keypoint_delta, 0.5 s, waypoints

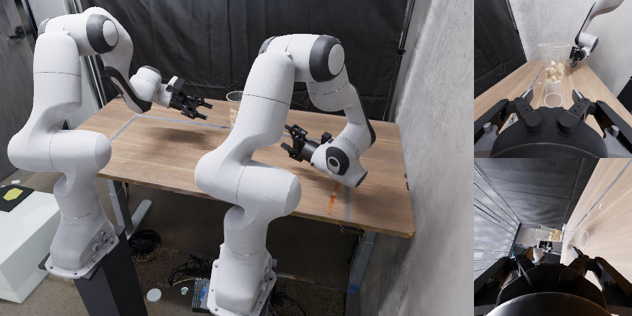R 174 704 1109, -71 -6 70, 7 98 16, 85. L -119 696 1284, 94 31 -16, -17 2 -98, 85. Camera 863, 0 59 81, 100 0 0

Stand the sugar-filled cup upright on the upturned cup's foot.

R500500500 L499500499499497499500498498
